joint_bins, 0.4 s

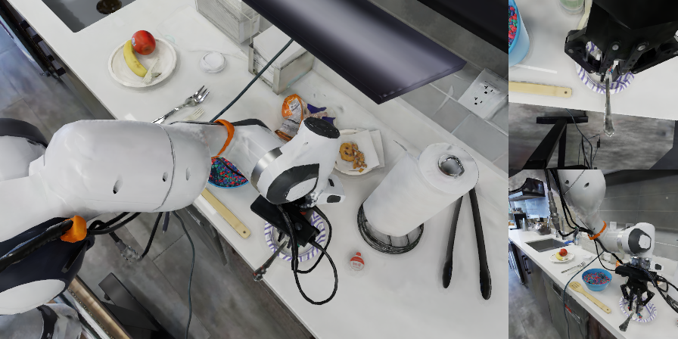R joints -20 32 -3 -100 -15 117 -16, 524 -282 46, -34 -14 -93, 5 -99 13, 24. Camera 302 -369 876, 34 30 -89, 66 -75 0

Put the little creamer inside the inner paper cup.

114 124 129 141 146 133 116 68
